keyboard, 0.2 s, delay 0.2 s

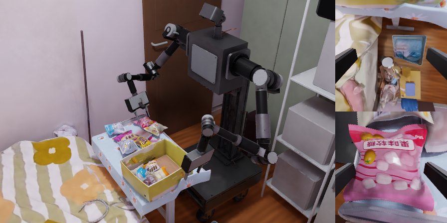R -160 1259 1765, 33 88 -34, -71 -1 -71, 76. L 117 1128 1115, -18 98 11, 77 7 63, 76. Camera 1316, 0 56 83, 100 0 0

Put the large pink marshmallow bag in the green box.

R> f1 s1 x9 L> x1
